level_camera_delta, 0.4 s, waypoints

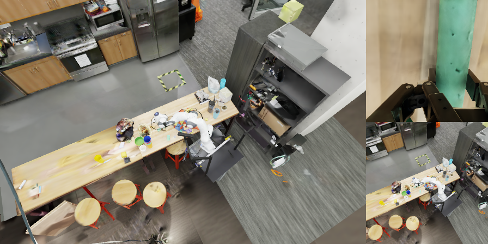R -303 2616 1234, 8 99 -11, 51 -14 -85, 41. Camera 2639, 0 89 45, 100 0 0

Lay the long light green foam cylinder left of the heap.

R498486502500500500529
